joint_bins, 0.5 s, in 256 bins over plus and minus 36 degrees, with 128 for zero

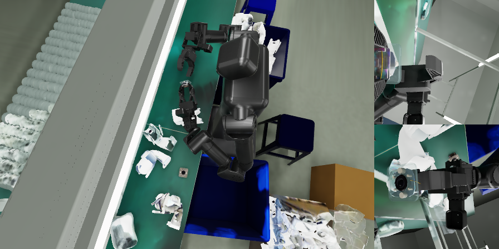R joints 2 -43 -2 -136 -1 -23 63, 300 -58 649, 14 94 -30, 43 21 88, 94. L joints 18 34 -1 -147 62 35 -32, 278 -3 642, 23 -96 15, -90 -15 42, 35. Camera 208 513 1602, 4 -29 -96, -99 -12 0

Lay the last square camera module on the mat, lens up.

126 125 135 126 129 120 123 255 128 128 128 128 128 128 128 0
